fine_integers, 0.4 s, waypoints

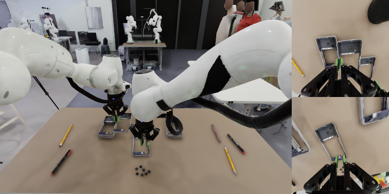R 469 4 51, 0 -1 -100, -26 -96 0, 16. L 633 161 67, 1 2 -100, 0 -100 -2, 5. Camera -104 -9 585, 89 1 -46, 1 -100 0
46875,425,5137,31080,-4185,73,1586,63308,16096,6721,-31197,59,-144,507

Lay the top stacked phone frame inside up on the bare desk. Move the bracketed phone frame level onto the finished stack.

37224,3044,4695,29248,-11381,78,1568,63300,16097,6727,-31192,70,-133,0
